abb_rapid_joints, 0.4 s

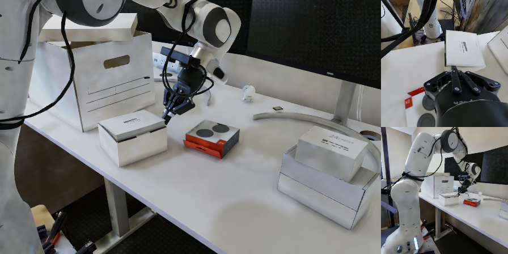R joints -18 22 27 -99 2 78 18, 448 83 85, -66 8 -74, 11 99 0, 0. Camera -13 -528 472, 59 65 -48, 74 -67 0
MoveAbsJ [-17.9,21.5,26.7,-98.6,2.1,78.0,17.9], vmax, fine, tool0;
g_MoveTo 0.2;

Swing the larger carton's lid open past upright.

MoveAbsJ [-17.9,19.6,27.1,-98.1,3.0,75.4,18.4], vmax, fine, tool0;
